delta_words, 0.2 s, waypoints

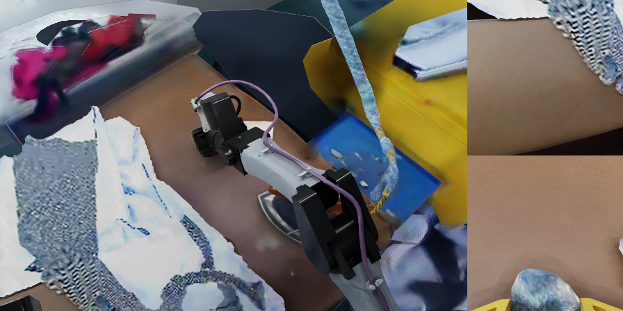R -63 786 613, -35 66 67, 88 -1 47, 27. L -282 499 101, -16 88 44, 93 -1 36, 93. Camera 805, 0 82 57, 100 0 0

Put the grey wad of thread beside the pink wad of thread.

R left 2 up 3 away 14 tipaway 4 cw 2 tipleft 3 close 27 L right 0
